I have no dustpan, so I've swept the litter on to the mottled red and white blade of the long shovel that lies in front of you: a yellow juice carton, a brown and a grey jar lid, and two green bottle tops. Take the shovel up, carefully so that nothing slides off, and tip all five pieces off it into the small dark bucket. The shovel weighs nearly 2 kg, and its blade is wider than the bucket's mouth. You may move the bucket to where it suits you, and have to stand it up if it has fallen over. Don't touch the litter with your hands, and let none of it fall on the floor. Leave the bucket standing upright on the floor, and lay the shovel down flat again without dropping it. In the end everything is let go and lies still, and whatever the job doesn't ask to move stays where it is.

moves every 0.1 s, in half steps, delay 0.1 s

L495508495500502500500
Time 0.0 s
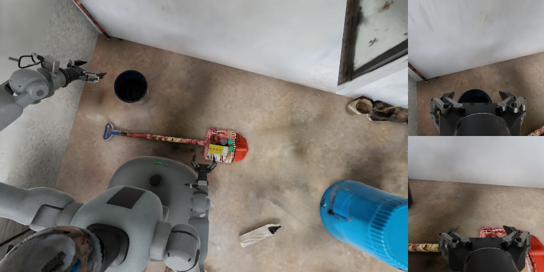C586 R501813245508558581600498492097e489738098 L384736334529582550587499451097e310641230

L489516491502506499500
L477538475504512499500e492496477
L469554463506516498500e490494470
L450580445507522502491
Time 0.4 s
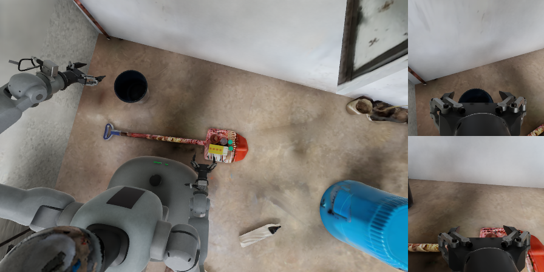C586 R501813245508558581600498492097e489738098 L381740332533580551584501445097e308643227

L443594437508528500491
L439606430508530498488
L436604433510530497493
L436606435508528500491
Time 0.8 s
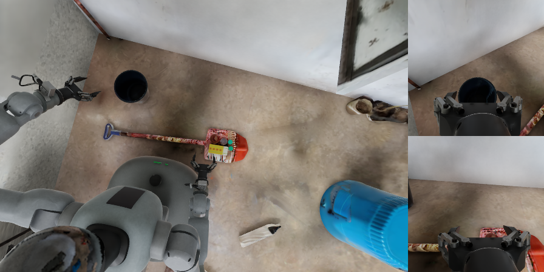C586 R501813245508558581600498492097e489738098 L370758320543576549570506428085e302648220

L438606442508526500494
L468606459508522500493
L490610472506518500500
L532602495506514498495
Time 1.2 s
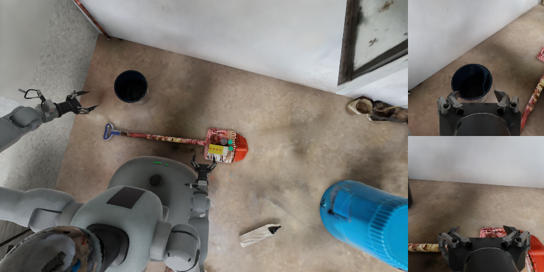C586 R501813245508558581600498492097e489738098 L362780310552573545555512417077e299659220

L554600514504510499500
L576596527503508497500
L581596532503506497500
L585590537505504496500
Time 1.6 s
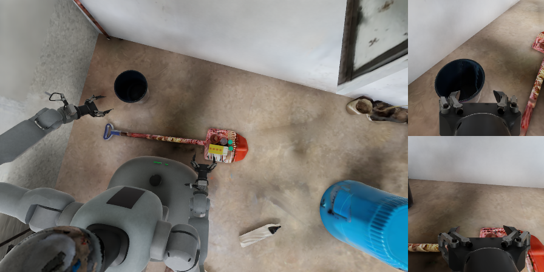C586 R501813245508558581600498492097e489738098 L373802310556572541546514412073e295693218

L583588537505504496500
L568576529501504498500
L553568521502504499500
L530544519
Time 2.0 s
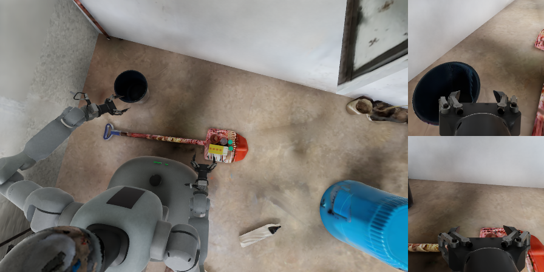C586 R501813245508558581600498492097e489738098 L389819316559570541543515411073e303724217

L521530509
L507510509
L503502503
hold
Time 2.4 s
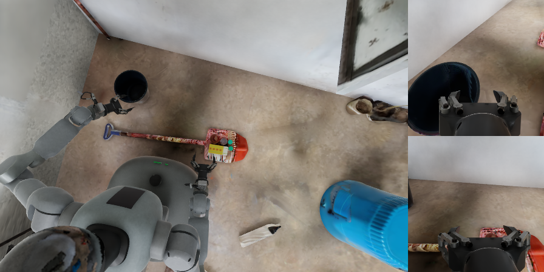C586 R501813245508558581600498492097e489738098 L393824318559570541543516411073e307730219

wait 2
L504506505500500500493
L510512508500500500493
L522526513500500500485
L532536518500500500489
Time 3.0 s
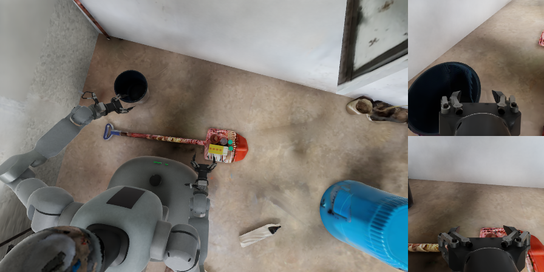C586 R501813245508558581600498492097e489738098 L395826319559570541543517411066e309732220

L535542521498500501483
L533542522498500501488
L524530518500500500460
L515522510500500500460
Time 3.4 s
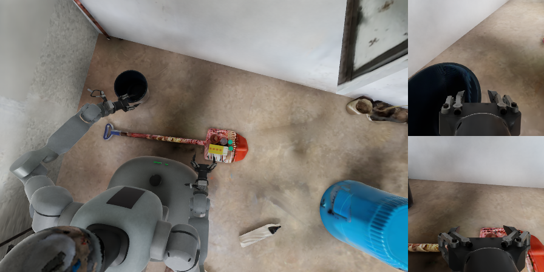C586 R501813245508558581600498492097e489738098 L402833323559570541542516411044e315739223

L504510505500500500462
L502502501500500500480
L500500500500500500493
L500500500500500500493
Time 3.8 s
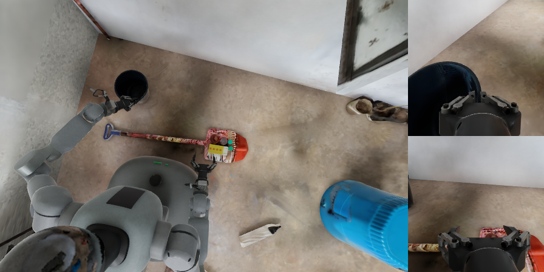C586 R501813245508558581600498492097e489738098 L403835324559570541542516411008e318741224

L500500500500500500493
L510496497500502500493
L519492495500504500493
L546478485499510498493
L569466479499514498493
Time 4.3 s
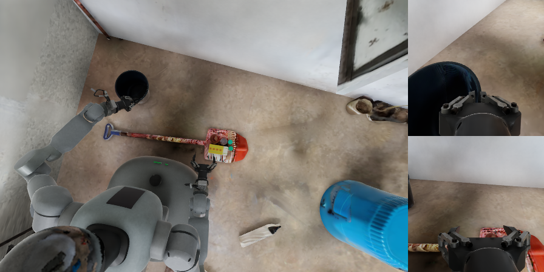C586 R501813245508558581600498492097e489738098 L405835323559571539541516410008e318741225

L591460477501518498493
L600462472501520498493
L606474471501520498493
L608482470501520498493
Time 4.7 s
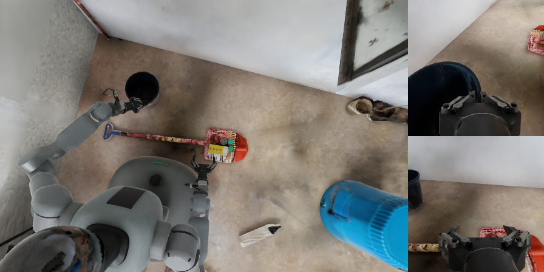C586 R501813245508558581600498492097e489738098 L421829318564571531530515406008e321742229

L606490471502520499493
L604492471502520499493
L605494473499520498493
L603496474499520498493
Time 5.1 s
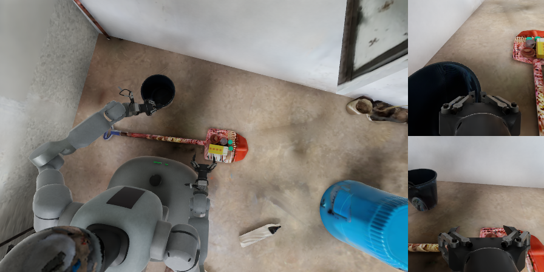C586 R501813245508558581600498492097e489738098 L442828311568570522516516403008e330746234

L599496475502520499493
L599496475502520499493
L601498476500520500493
L599498477500520500493
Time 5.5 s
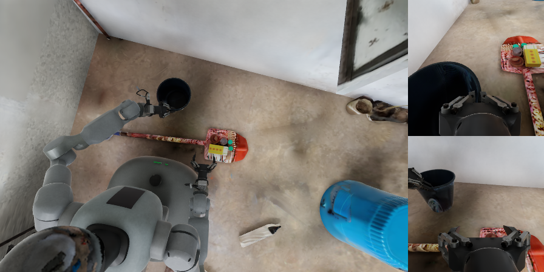C586 R501813245508558581600498492097e489738098 L462828305570570512502516401008e342749242

L600496479500520500493
L598498479500520500493
L599500481502518499493
L594502480502516499493
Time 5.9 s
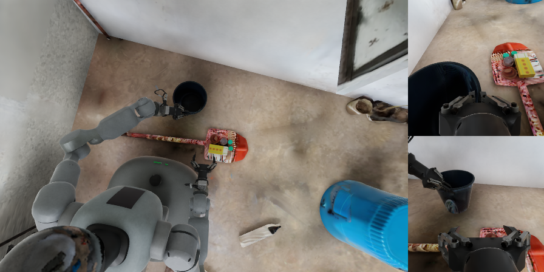C586 R501813245508558581600498492097e489738098 L483828300571570502487516402007e358750249

L590508481500514500493
L587512484500512500493
L577518487500508500493
L569522487500506500493
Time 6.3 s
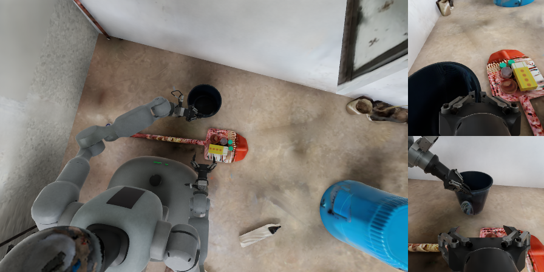C586 R501813245508558581600498492097e489738098 L503830295571570495477516404007e376750253

L548522493
L531520500500504500493
L512516505e522488511
L504510505e507488511
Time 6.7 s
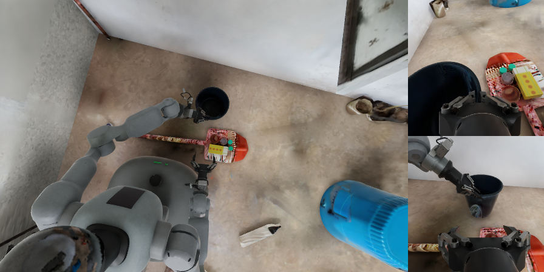C586 R501813245508558581600498492097e489738098 L510833294571570493475516404007e385749253

L501502504
L501498502
L502496501
L502496501
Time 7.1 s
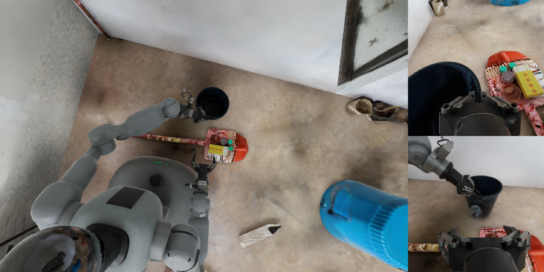C586 R501813245508558581600498492097e489738098 L510834294571570493475516405007e386748254

L502496501
L502496501
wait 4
L500500500500498500528
L500500500500498500528
R501504504498496499500 L495496497500500500525
R500508508497494497500e540504510 L487492499498500501509
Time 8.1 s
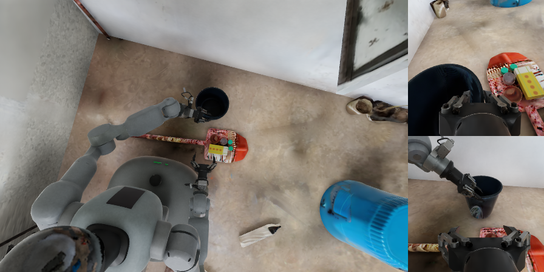C586 R500813245507558581600498492097e490738098 L511833294572569493475517405031e385748255

R503516520495486495500e560514523 L473478499498500501509
R501528525490478492500 L460468499501500502508
R508536535489470489500 L434466493500498500514e416490511
R505544540486464485500 L419468483498498499510e400488505
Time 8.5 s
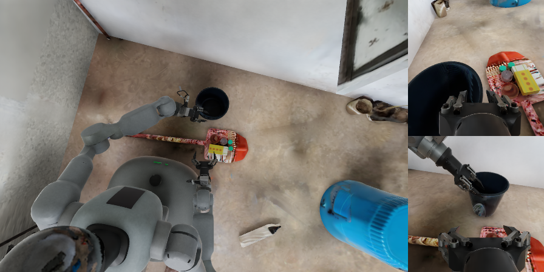C586 R500817249500562578600494504097e500741103 L504828295571570493476516404043e377747255

R505548534483462484500 L390488478497498503512
R499544527481462484500 L382496470496498501507
R497544518481460484500 L373504467494498502510
R493540512483460484500 L369508468494496502507
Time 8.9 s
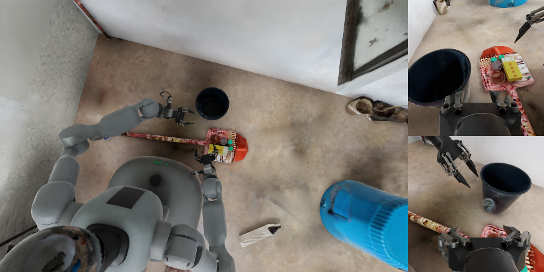C586 R500825256487571569594487531097e518746116 L481826292571570493478513403057e354745253

R491542505481460484500 L369508468496496499510
R488540503481460484500 L366512466496496499507
R491540505483462484500 L367518470494496502509
R488542501481462484500 L372522471494496502506
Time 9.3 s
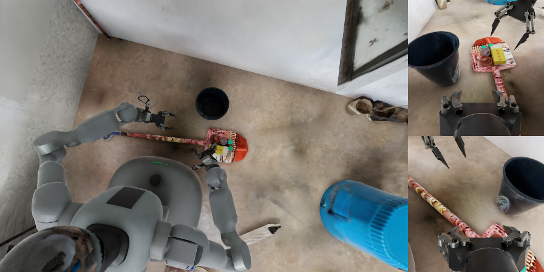C586 R497833257478581554580483558097e533746131 L454828286571570493481510402068e332740245

R488542501481462484500e551496588 L372532471494496502509
R488540503481460484500 L367540470494496502507
R489544499481460484500 L368548474495496504509
R490544501481462484500 L367556477495494504506
